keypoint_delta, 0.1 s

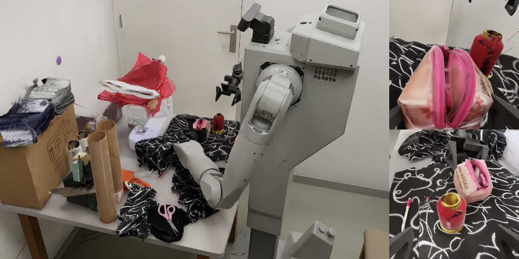R 157 1185 1991, -41 42 -81, -89 -1 45, 89. L 25 1255 1824, 37 24 90, 92 -21 -32, 75. Camera 1323, 0 56 83, 100 0 0

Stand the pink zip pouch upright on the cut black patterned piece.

R500500500504500499496500503 L496507493492508503498503497
